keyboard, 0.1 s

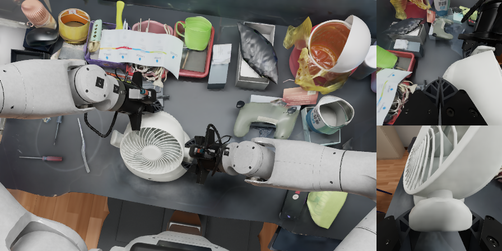R -4 964 93, -67 73 14, 21 1 98, 41. L -79 880 212, 57 82 2, 0 2 -100, 0. Camera 1038, 0 98 18, 100 0 0

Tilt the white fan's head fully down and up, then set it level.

R> a1 s1 x41 L> r5
